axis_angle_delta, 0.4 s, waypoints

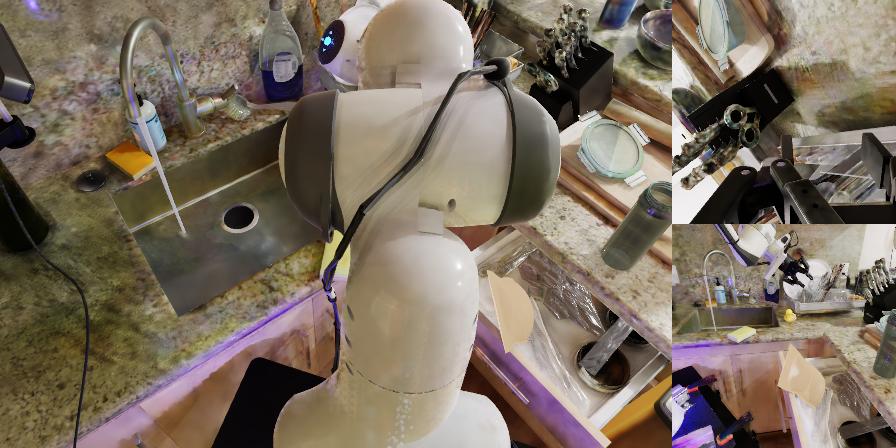R 679 50 383, 57 -53 -62, -8 72 -69, 53. Camera -158 12 1023, 58 19 -79, 31 -95 0

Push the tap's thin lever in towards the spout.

position: -2.1 5.6 0.1; rotation: 0.70 0.14 0.70 9.3; gripper: 5.4
